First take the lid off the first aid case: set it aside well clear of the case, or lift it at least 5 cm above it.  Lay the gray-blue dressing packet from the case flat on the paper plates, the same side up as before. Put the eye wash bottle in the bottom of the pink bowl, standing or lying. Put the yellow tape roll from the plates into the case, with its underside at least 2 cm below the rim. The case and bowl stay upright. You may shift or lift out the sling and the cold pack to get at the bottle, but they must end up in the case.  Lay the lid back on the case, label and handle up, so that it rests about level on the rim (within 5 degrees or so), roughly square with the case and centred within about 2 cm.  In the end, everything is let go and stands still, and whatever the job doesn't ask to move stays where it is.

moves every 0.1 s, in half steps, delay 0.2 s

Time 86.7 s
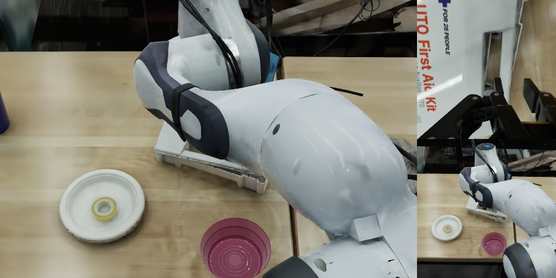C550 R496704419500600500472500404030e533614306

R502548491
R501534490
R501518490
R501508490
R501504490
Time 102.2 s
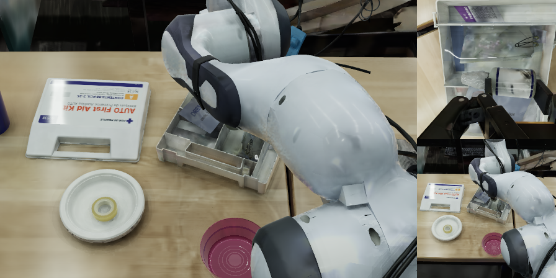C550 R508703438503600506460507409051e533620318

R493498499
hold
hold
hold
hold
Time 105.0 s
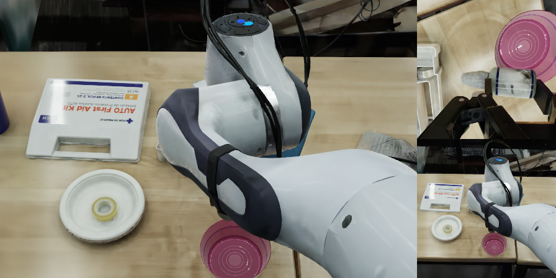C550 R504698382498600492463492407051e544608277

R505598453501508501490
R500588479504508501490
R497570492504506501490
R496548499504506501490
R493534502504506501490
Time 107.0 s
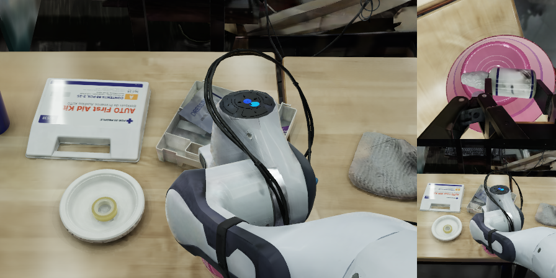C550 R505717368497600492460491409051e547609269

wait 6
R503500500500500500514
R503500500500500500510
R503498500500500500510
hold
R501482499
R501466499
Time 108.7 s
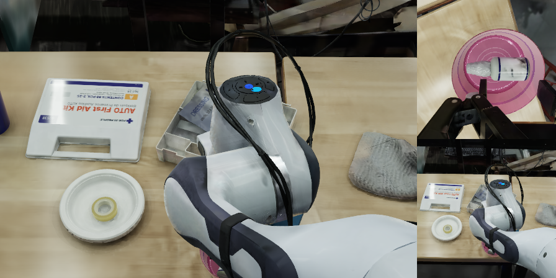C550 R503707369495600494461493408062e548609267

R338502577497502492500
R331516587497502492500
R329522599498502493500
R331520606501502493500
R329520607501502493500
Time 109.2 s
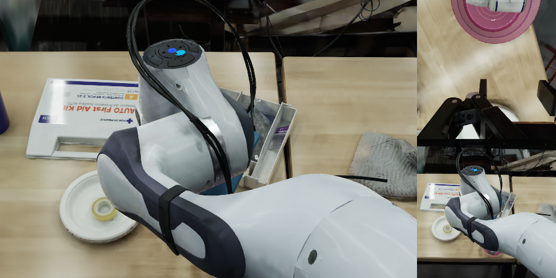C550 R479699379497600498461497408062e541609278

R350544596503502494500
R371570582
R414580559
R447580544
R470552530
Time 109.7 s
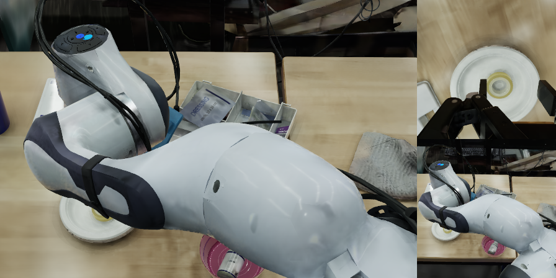C550 R454705392499600500461500408062e528613299

R482526519
R485508513
R488502510
R488502510
R489506509
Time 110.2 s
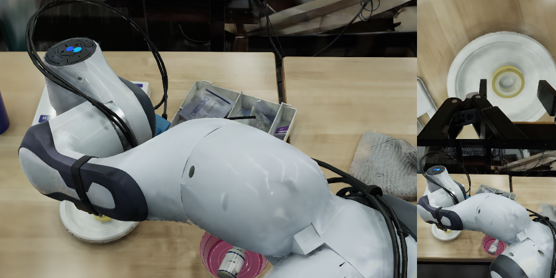C550 R450713396499600499461499408062e524616306

R490506508
R493508505
R496506504
R500504503
hold
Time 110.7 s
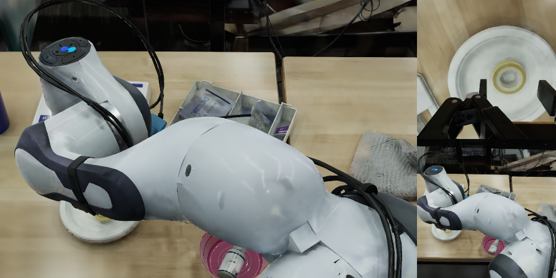C550 R448713396500600500460500408062e523617307

R503498500
R504496498
R503496497
R503498494
R503498494
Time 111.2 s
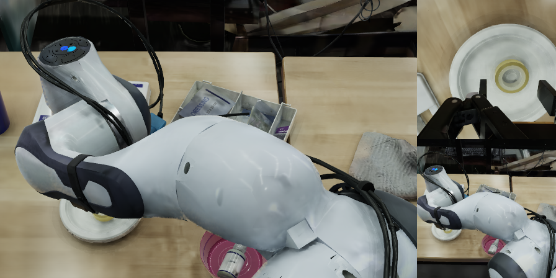C550 R448713397500600500460500408062e523617308

R504498496
R504498496
R504498496
R504498496
R503498497
R503498497
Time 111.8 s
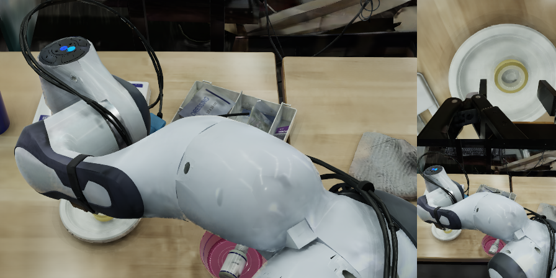C550 R448714397500600500460500408062e523617308

hold
R501510496
R498522493
R498536493
R497546494
R494546500
R492542506
R489532509
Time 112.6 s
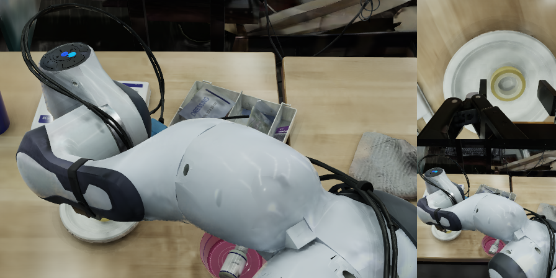C550 R449716395501600498460499408062e523617308

R489524509
R488518510
R489514509
R489514509504502504460
R489514509504502504460
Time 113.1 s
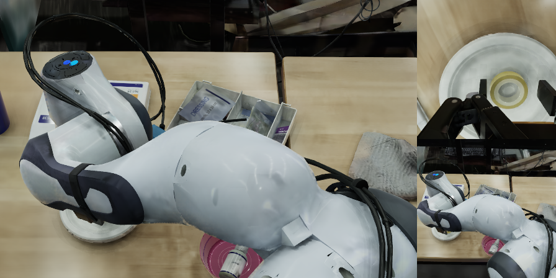C550 R449719395501600498461499408062e522617308

R490514508503502503460
R493512505501500501460
R494510503501500501460
R496510502500500500460
R496494502500500500460
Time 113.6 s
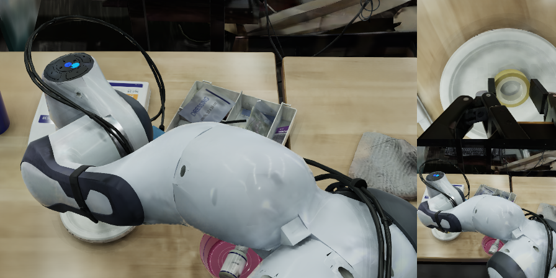C550 R448720396500600499460499408045e522618308

R496476502
R497434500
R497392500
R500380497
R505384491
R508416485
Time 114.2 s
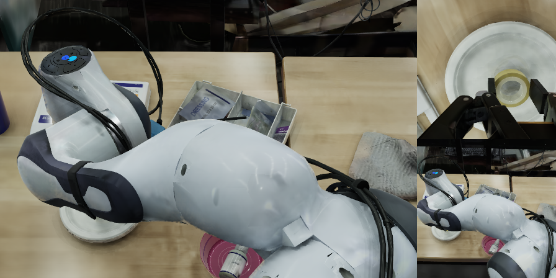C550 R447715397499600501460500408045e522617308

R509446484
R509468484494500497490
R509476484494500497490
R509478484494500497490
R509478484494500497490
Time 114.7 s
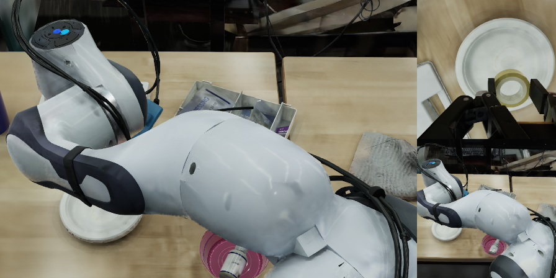C550 R447705398499600502460502408045e524616306

R506478487
R505480488
R502488491
R498496493
R497502494
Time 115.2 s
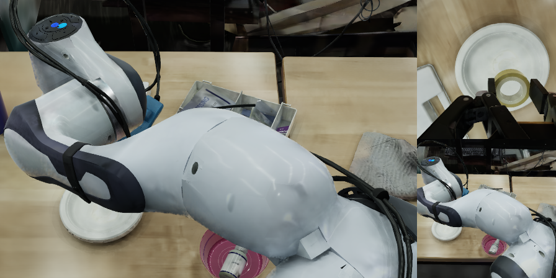C550 R448703397500600501460501408045e524616305

R497504497
R499504499
R500504500
R500504500
R501504501
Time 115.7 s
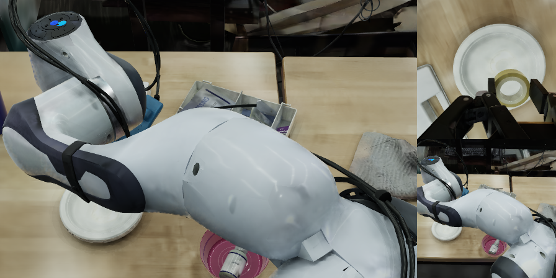C550 R448702396500600500460500408045e524616305

R501504501
R501504501
R500504503
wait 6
R513498515
R527498524
R562496551503500500490
R591494575504500498490
R616492595507500498490
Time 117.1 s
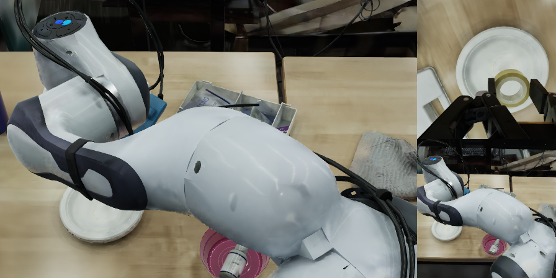C550 R450703398500600500460500408044e525616305

R628490606507500498490
R630488610508498497490
R628488612508498497490
R626490614508498497490
R626494617510498495490
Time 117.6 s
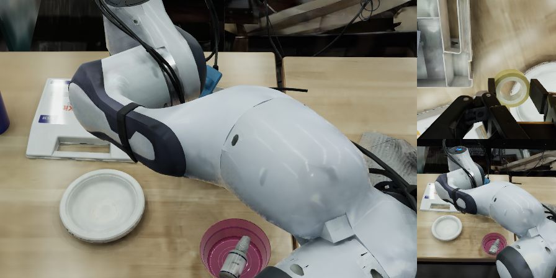C550 R471702412501600501459501409044e528616308

R626494620510498495490
R626496623510498495490
R626494623510498495490
R625494624508498494490
R595522603508498494490
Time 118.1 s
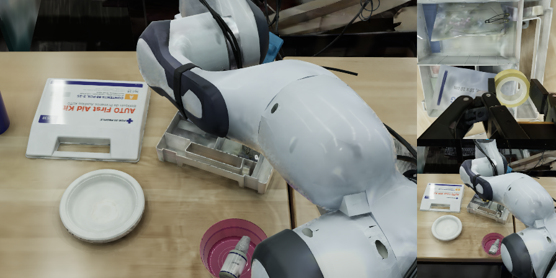C550 R500700433502600505459505409044e532619315

R569552582507498495490
R529568554504498496490
R506572535
R491562524
R488552519
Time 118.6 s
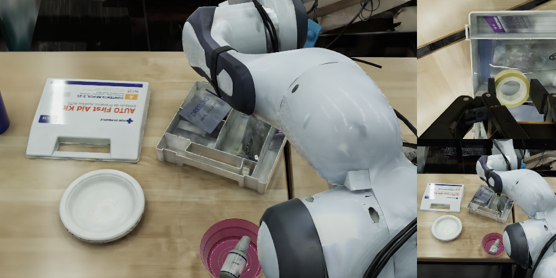C550 R517707447503600508459508409044e535624324

R491540513
R493540507
R496538504
R497538503
R497532500
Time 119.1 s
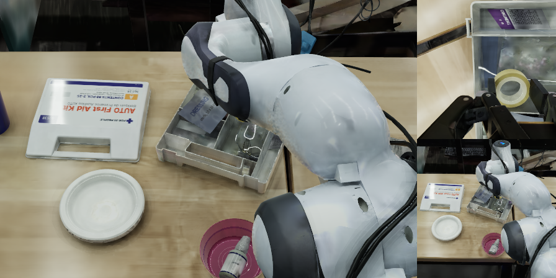C550 R515715450503600508460509409044e534627328

R497528500
R497526500
R497524500
R497524500
R497524500
R499524499
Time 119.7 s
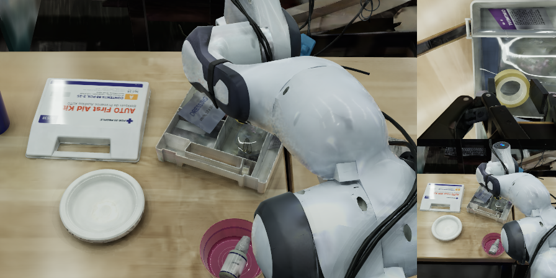C550 R515717450503600509460509409044e534627328

R499522499
R497522497
R497520497
R497520497
R497520497
R497520497
R497520497
R497520497
R497520497
R497520497
R497516497495500490490
R499514499489500482490
R499510499482500475490
R499506499476502467490
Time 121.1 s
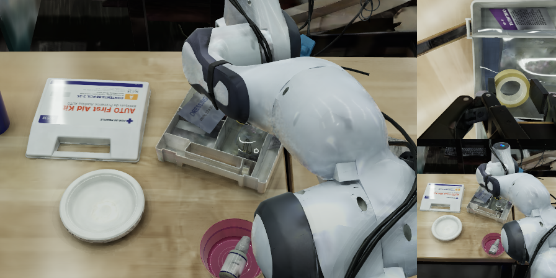C550 R515717450504600509461510409044e533628329

R499508501473504464490
R500510503471506463490
R500512508473508464490
R502512510476510467490
R503512511485510475490
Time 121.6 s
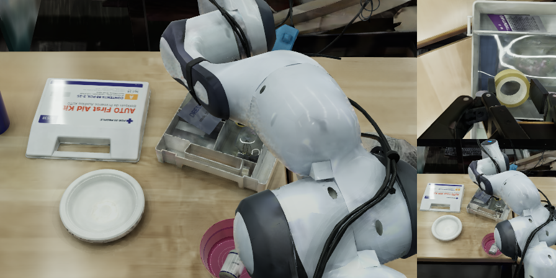C550 R515717449520598496464503407044e529635335

R503510511492508482490
R503508511497508489490
R503506511500506492490
R502504510501506493490
R503504508501506493490
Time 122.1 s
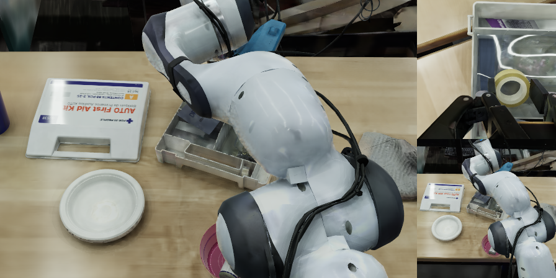C550 R515718449529595486463498407044e525645342

R503504508501504493490
R503504506501504496490
R502502504
hold
hold
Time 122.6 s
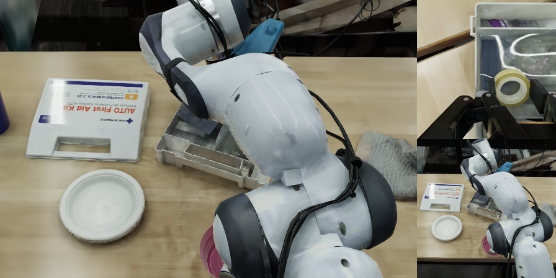C550 R515718450531594486461499408044e524647344

hold
hold
hold
R500498497500500500514
R500496497500500500508
R500496497500500500508
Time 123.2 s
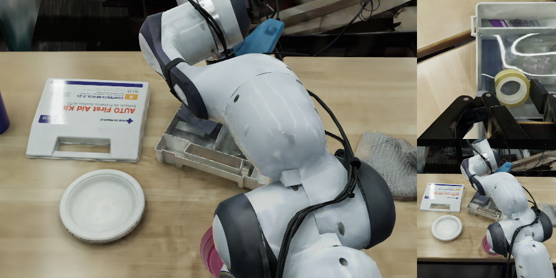C550 R515719450532594486460500408044e524648344

R500492497
R500474500504498504500
R500458500509498508500
R497432500516496518500
R498410496520494526500
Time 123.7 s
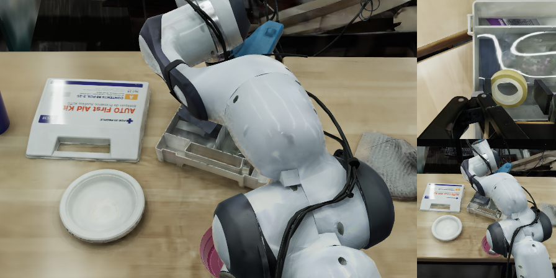C550 R515720450532594486460500408052e524647344

R494394489521474533500
R488390481521452536500
R467422470507426525511
R451456461495408512511
R436490463484396499516
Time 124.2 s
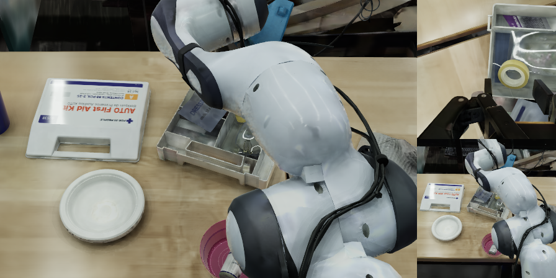C550 R515706455521598502472508404053e528638338

R431510475483390492507
R437516486482386487515
R442514493484386485508
R446510500484390485513
R449506502485396487506
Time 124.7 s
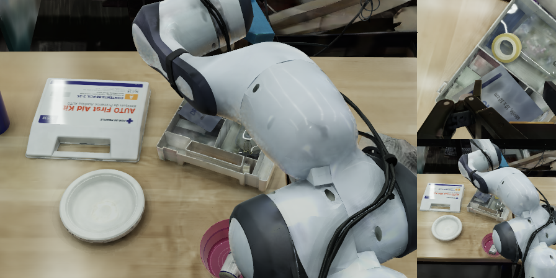C550 R503705450520598504533498406076e528633334

R461500505490418491507
R471494508493436493500
R483490509497460497500
R492486509500474500500
R495486509501484501500
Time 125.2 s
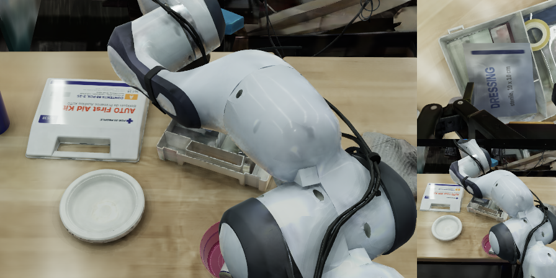C550 R495708449524597507575486435088e525635334

R496486507501488501500
R496486507501490501500
R497486506501492501500
R497488506501494501500
R500490503
